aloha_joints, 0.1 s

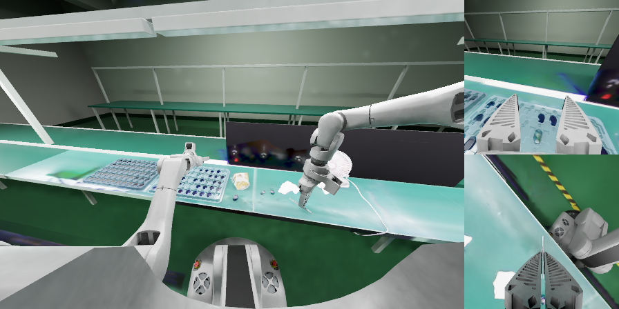R joints 28 -57 -131 -101 -82 67 -2, 194 -312 44, -1 1 -100, -62 79 1, 5. L joints 67 0 -1 -101 0 55 -1, 513 237 111, 89 0 -46, 1 -100 1, 119. Base. Camera -237 25 570, 87 -1 -50, -1 -100 0
[1.174, -0.001, -0.018, -1.759, 0.004, 0.969, -0.012, 0.99, 0.491, -0.993, -2.280, -1.760, -1.435, 1.166, -0.026, 0.04, 0.000, 0.000, 0.000]

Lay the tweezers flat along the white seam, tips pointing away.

[1.174, -0.001, -0.018, -1.759, 0.004, 0.969, -0.012, 0.99, 0.492, -0.907, -2.300, -1.694, -1.193, 1.131, 0.148, 0.00, 0.000, 0.000, 0.000]
